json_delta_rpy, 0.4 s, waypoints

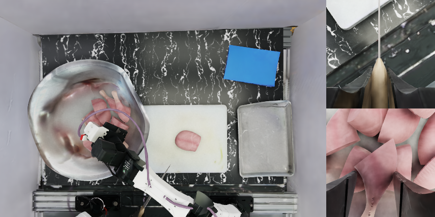R 332 225 66, 36 56 -74, 84 -55 -1, 56. L 26 92 106, 65 -42 -64, -55 -84 -1, 20. Camera 455 0 852, -2 1 -100, 0 -100 -1

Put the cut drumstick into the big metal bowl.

{"right": {"position": {"x": 0.5, "y": 7.9, "z": -5.4}, "rotation": {"roll": 0.3, "pitch": -0.3, "yaw": 1.9}, "grip": 0.18}, "left": {"position": {"x": 0.2, "y": 0.1, "z": 0.0}, "rotation": {"roll": 0.1, "pitch": -0.1, "yaw": 0.0}, "grip": 0.00}}
